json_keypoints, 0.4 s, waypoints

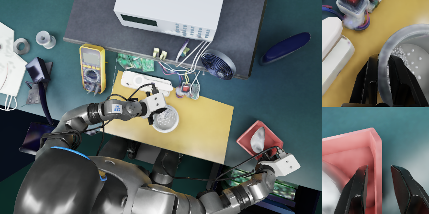R 164 -483 42, 55 -36 -76, -67 -73 -13, 27. L 236 -74 56, 27 -60 -75, -86 -51 9, 11. Camera 183 -153 876, 6 11 -99, 24 -97 -9
{"right": {"points": [98.3, -440.1, 132.4, 179.5, -466.0, 44.9, 148.5, -500.2, 38.6]}, "left": {"points": [203.5, -1.9, 146.1, 223.0, -81.4, 57.0, 249.3, -65.8, 54.1]}}

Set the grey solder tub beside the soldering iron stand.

{"right": {"points": [84.5, -436.2, 186.6, 167.8, -461.8, 100.8, 136.8, -495.7, 93.5]}, "left": {"points": [205.0, -1.8, 179.5, 228.6, -79.4, 90.5, 245.7, -69.2, 88.4]}}
